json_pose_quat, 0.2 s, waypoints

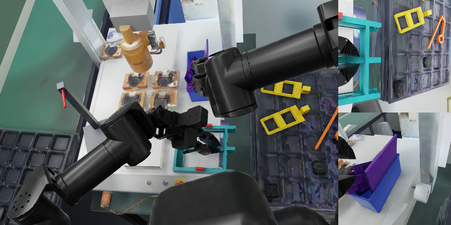R 564 -100 162, 70 9 -71, -71 3 -70, 26. L 378 -79 38, -23 -60 -77, -93 37 -1, 11. Camera -1 -9 967, 50 3 -86, -25 -95 -18
{"right": {"position": [0.564, -0.100, 0.162], "rotation": [0.302, -0.658, 0.649, -0.234], "gripper": 0.026}, "left": {"position": [0.378, -0.079, 0.038], "rotation": [0.278, 0.526, -0.780, 0.195], "gripper": 0.011}}

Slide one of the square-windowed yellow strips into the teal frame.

{"right": {"position": [0.537, -0.119, 0.199], "rotation": [0.305, -0.657, 0.648, -0.235], "gripper": 0.027}, "left": {"position": [0.383, -0.075, 0.038], "rotation": [0.273, 0.530, -0.779, 0.196], "gripper": 0.000}}
